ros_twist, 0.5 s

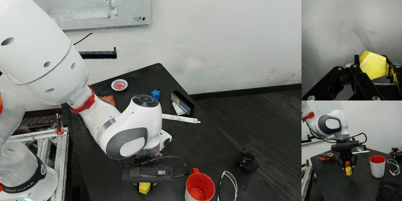R 377 -92 60, -7 -26 -96, -98 20 2, 40. Camera 342 -359 784, 14 66 -74, 98 -20 0

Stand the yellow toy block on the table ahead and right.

twist: {linear: {x: 0.001, y: 0.002, z: -0.043}, angular: {x: 0.01, y: 0.00, z: 0.00}}
gripper: {position: 0.000}
